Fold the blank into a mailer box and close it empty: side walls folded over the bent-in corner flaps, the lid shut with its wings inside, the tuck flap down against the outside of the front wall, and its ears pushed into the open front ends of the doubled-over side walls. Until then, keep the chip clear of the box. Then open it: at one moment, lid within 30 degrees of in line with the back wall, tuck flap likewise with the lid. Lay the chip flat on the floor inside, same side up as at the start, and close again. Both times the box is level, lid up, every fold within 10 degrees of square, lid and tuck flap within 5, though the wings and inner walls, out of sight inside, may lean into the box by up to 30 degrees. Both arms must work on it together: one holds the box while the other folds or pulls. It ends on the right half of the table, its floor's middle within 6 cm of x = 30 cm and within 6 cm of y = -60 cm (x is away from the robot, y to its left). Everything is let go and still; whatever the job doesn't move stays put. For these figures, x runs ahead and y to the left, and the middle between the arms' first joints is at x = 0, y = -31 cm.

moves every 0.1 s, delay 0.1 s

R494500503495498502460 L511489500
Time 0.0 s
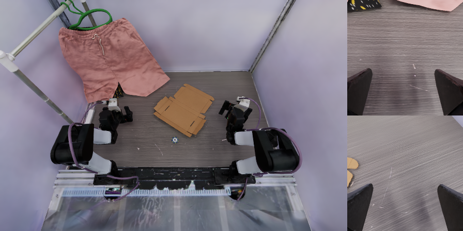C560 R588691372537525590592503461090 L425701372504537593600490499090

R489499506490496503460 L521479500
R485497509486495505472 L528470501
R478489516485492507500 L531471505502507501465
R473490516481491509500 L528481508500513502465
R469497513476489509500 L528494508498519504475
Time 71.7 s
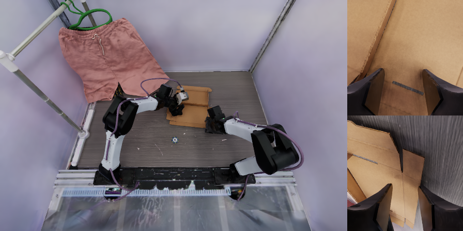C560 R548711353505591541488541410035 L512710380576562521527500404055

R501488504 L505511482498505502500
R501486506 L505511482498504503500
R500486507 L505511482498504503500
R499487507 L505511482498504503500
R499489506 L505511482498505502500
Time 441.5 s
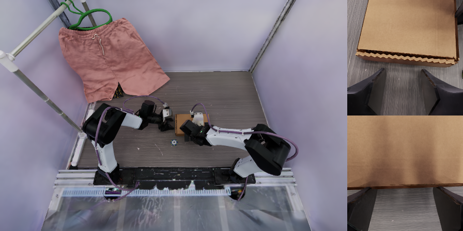C560 R532709338508580560599489501077 L500708353591541510511499401050

R480491531502497507500
R480490531502498507500
R482490524502498507500
R484491516501499507500
R486486505501498506500
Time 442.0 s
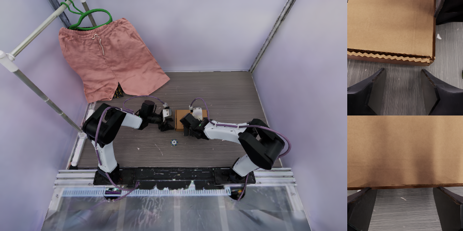C560 R532710344509580559599489500077 L500708353591541510511499401050

R487479498500498506500
R487471498500498506500
R486463500501498506500
R481458505503497508500
R479458506503496508500
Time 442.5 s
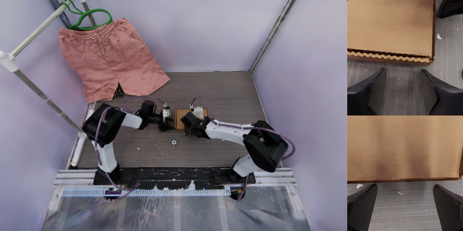C560 R532704344509580559599489501077 L500708353591541510511499401050

R482468520504496508500
R484476533505495507500
R485482537505495507500
R487487545505496507500
R485489546505496507500
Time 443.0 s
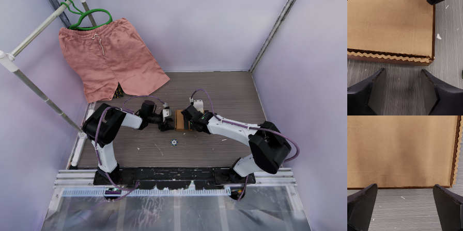C560 R532698351507579561599490501077 L500708353591541510511499401050

R483488545506496507500
R482486535506495507500
R482486531506495508500
R483486529506496508500
R484486531505497508500
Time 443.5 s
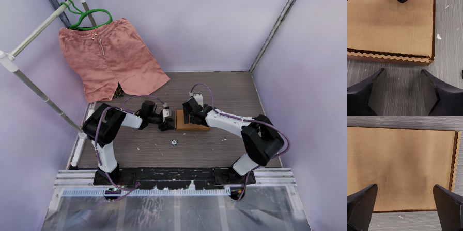C560 R532699360507578563599489502077 L500708353591541510511499401050

R485487529505497507500
R484487527505497507500
R484487525505497507500
R484487524505497508500
R485486524505498508500
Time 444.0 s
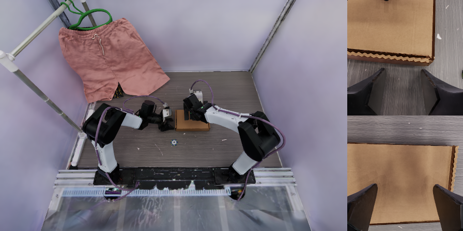C560 R532699365508577563599489502077 L500708353591541510511499401050

R485486521505498508500
R485486518505498507500
R485488515504498507500
R486488514504498507500
R486488514504498507500
R486487514504498507500
R486488514504498507500
R486488514504498507500
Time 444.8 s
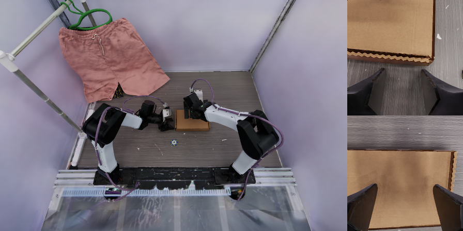C560 R532699367507577563599490501077 L500708353591541510511499401050

R487489513504498507500
R490492509503499505500
R494496505502499503500
R497499502
hold
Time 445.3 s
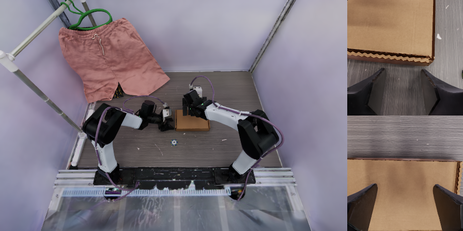C560 R529696370502575566600496502077 L500708353591541510511499401050

hold
R501501499
R502501498
R502501499
R502501499
R501501498
R501501499
R501501498
R502501499
R501501499
R501501499
R501501499
R501501499
R501501499
R501501499
R501506499500502499500
R501510499500503500500
R501516499500503499500
R501519498500504499500
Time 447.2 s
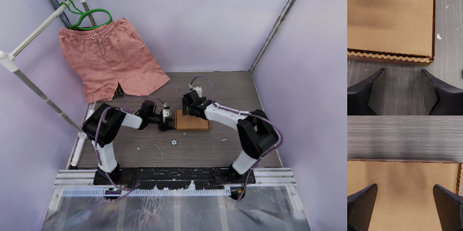C560 R529697371502575567600496502077 L499708353591541510511499401050

R502517497499503499500
R501514497
R499510498
R499510498 L501500499
R500512497 L501500498
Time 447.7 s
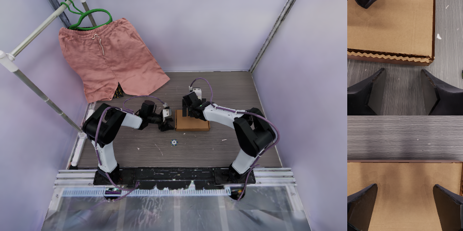C560 R529701371503575566600495500077 L499708353591541510511499401050

R500512497 L502500497
R500512497 L502501497
R500512497 L502500497
R501512497 L503499497
R501510496 L503499498
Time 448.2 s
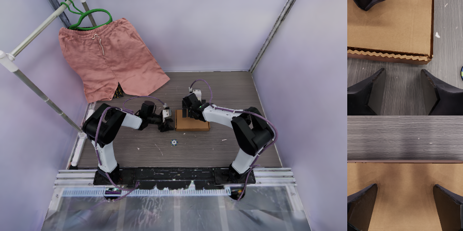C560 R529703371503575566600495500077 L499709352590542509511498401050

R501510495 L504498499
R502510495 L504496500
R502510494 L504496501
R502510494 L504496501
R502510494498501498500 L504496502503500500500
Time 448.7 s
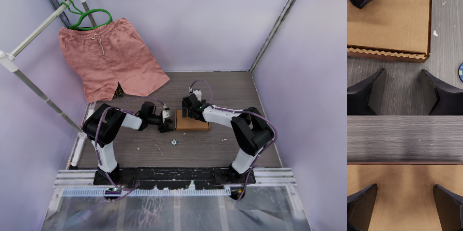C560 R529703371503574567600496500077 L499710351590542509511497401050

R502510494498501498500 L504496502
R502509494497500498500 L502497502
R502509494497500498500 L501498503
R502509494497500498500 L500499502
R502509494497500498500
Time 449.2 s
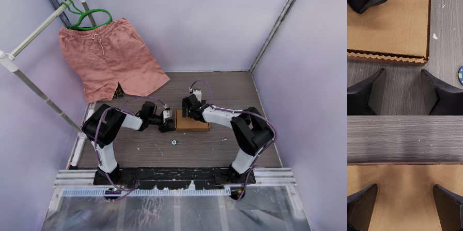C560 R529703371504574568600496499077 L500709352590542510511499401050

R502509494497500498500
R502509494497500498500
R502509494497499500500
R501509494497499501500 L500499501
R501510494497499502500 L501499501
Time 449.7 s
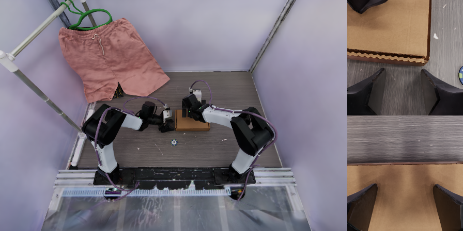C560 R529703372504573568600497498077 L500709352590542510511499401050

R502510493496499502500 L502499501
R502510492495499502500 L503500500
R502510491494498501500 L504500500
R501511490494498501500 L505500500
R501510490494498501500 L505500500
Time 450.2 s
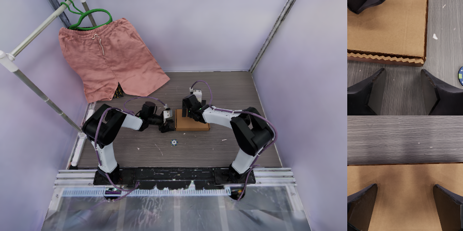C560 R529703372504572570600498497077 L500709351590542510511500401050

R501510490494498501500 L505500501
R501510490494498501500 L505500501
R501510490494497500500 L504500501
R501510490494497500500 L503500502
R501510490494497500500 L502501502
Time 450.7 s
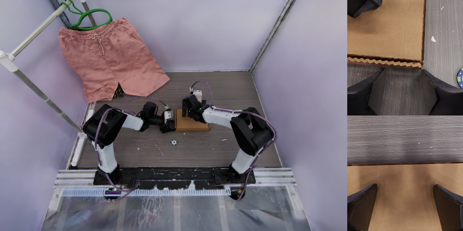C560 R529703372504572570600498497077 L501709351590542510511500401050

R502510490494497500500 L502501502
R501510490494497500500 L502501502
R501510490494497500500 L502501502
R501510490494497500500 L502501501
R501510490494497500500 L501501501
R501510490494497500500 L501502501
